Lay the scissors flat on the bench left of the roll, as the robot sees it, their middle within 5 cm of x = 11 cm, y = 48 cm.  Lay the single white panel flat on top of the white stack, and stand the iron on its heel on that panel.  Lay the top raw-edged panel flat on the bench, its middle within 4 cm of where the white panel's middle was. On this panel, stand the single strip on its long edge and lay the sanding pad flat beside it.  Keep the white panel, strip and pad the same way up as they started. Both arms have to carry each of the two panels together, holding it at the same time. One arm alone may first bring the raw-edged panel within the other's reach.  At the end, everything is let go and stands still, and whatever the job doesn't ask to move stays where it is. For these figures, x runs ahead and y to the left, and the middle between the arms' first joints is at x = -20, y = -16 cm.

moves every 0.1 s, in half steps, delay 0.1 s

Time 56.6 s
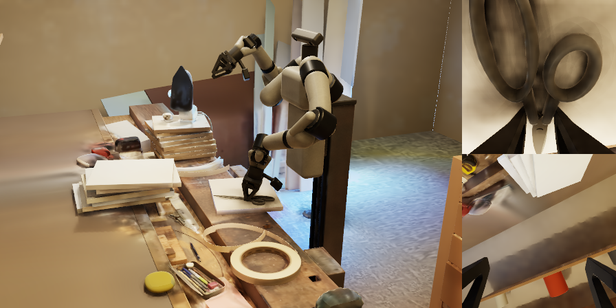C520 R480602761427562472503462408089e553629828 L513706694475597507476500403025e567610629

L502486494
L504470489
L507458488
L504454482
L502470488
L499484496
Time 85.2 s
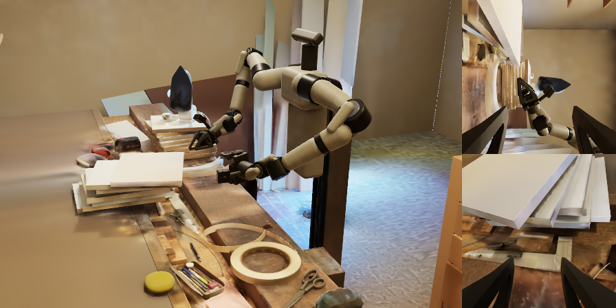C520 R457675759430542442445520581043e522590824 L489659671430501571499400500059e590604623

R495474577521510501500
R494480547515506501500e519458494
R494476545507510505507e522470497
R493470553501516509507 Le495490502
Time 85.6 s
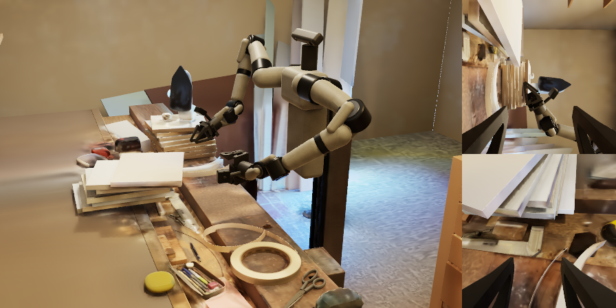C520 R457672769426545450451515586047e524579822 L489659671430501571499400500059e590603624

R493466572501520509500 Le495488502
R495478556502514505500 L498496499
R495478556502516507500 L496492499
R498472563499522508500
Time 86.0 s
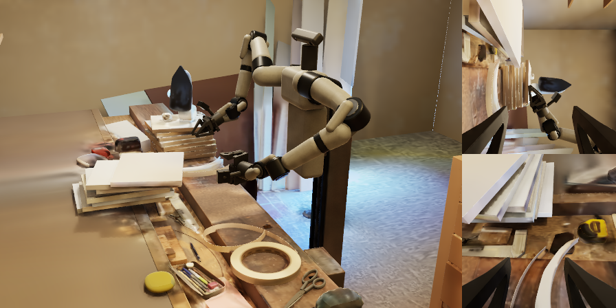C520 R457668778420542457459513590049e526575821 L489658671429501571500400500059e590602624

R499472578502526507500 L504502501
R495476554502516507500e520484499
R495476554502516507505e522484499
R495468560499518508505
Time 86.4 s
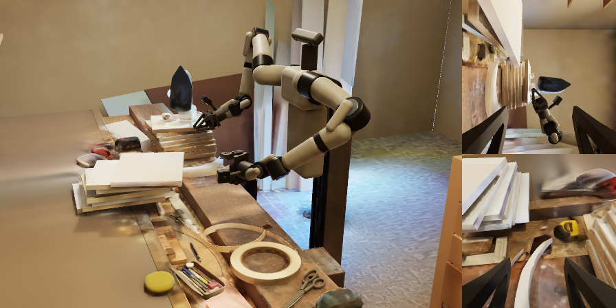C520 R458664792412538471473512596052e529571820 L489658671430500571499400500059e590602624

R496462569499520508500
R497474554502514505500
R498474552502514505500
R499468561502516505500
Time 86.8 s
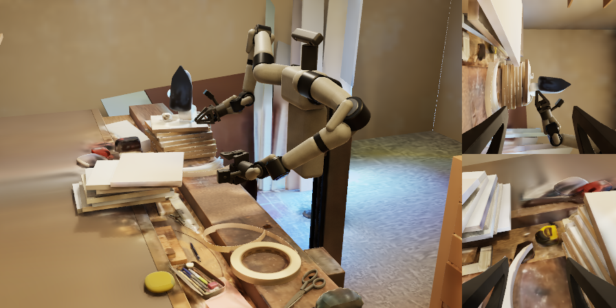C520 R458659801409536478482512598053e532568819 L489659671430500571499400500059e590602624

R501464579505518504500
R495470554504512506500
R498470552505510504500
R500468559505512504500
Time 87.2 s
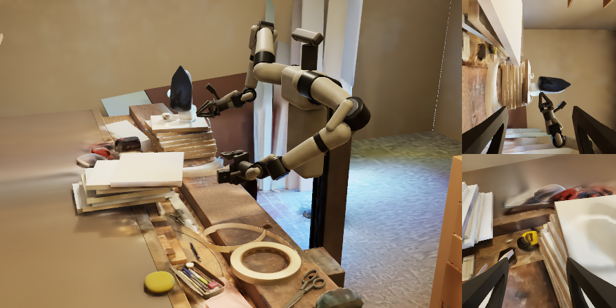C520 R459655812407534487490510599053e534564817 L489659671430500571499400500059e590602624

R502462577508514503500
R500472553506510502500
R499470551506508502505
R501468560506510502505
